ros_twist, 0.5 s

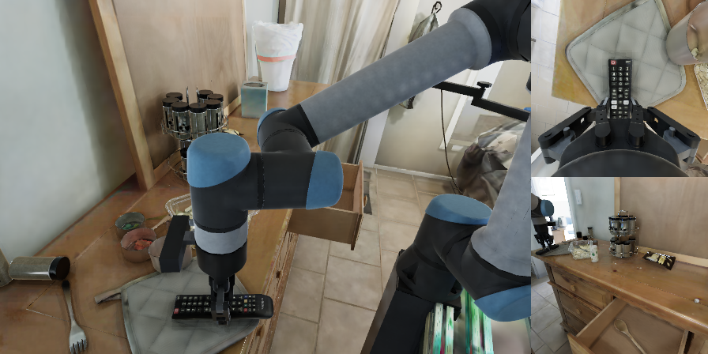R 366 365 332, 0 0 -100, 44 -90 0, 40. Camera 188 651 799, 32 -79 -53, -92 -40 4

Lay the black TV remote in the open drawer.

twist: {linear: {x: -0.046, y: -0.064, z: 0.139}, angular: {x: -0.01, y: 0.01, z: -0.01}}
gripper: {position: 0.000}
